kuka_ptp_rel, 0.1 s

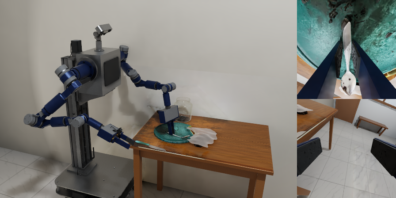R joints -137 68 119 -144 34 34 -14, 391 -396 123, 92 1 -38, 12 -96 26, 86. L joints 14 134 -139 -27 -123 -81 0, 523 4 26, 21 -10 -97, 38 93 -1, 15. Camera 947 -1614 875, -32 88 -34, 94 34 0

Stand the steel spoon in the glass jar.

L: PTP_REL {A1 -1.96, A2 0.17, A3 0.59, A4 -0.29, A5 -0.04, A6 -3.88, A7 1.86}
L: GRIP(0.0)
